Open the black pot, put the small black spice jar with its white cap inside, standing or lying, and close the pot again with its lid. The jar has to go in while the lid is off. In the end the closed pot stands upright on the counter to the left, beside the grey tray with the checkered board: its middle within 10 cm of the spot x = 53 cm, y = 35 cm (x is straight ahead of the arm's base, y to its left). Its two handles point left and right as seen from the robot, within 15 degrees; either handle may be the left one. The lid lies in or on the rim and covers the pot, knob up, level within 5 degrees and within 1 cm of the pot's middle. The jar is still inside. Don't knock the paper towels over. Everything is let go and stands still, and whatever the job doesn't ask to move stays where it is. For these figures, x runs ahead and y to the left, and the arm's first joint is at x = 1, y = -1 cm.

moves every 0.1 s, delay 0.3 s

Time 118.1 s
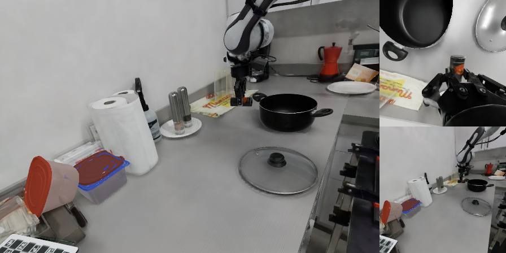C526 R547583461501600499458499409040e603457378

R537493509503500502490
R538493509503500502490
R542493510503500502490
R534493509503500502490
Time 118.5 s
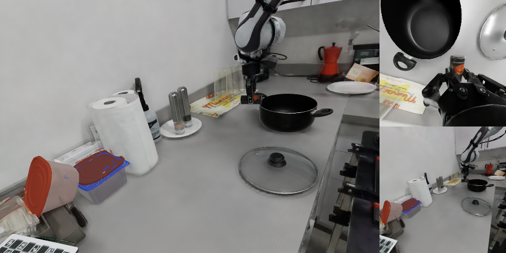C526 R559583464502600498458499409040e607454378

R536493510503500502490
R537493510503499502490
R542493512503499502490
R534493510503500502490
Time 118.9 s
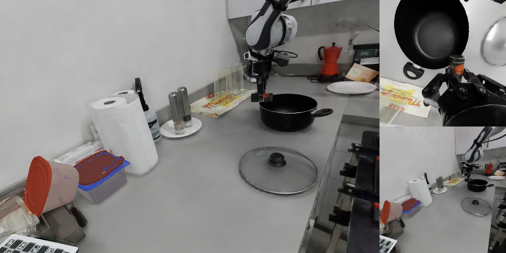C526 R571583466501600499458499409040e611452378

R535498511503500502490
R535503511503500502490
R539508512503499502490
R531506511503500501490
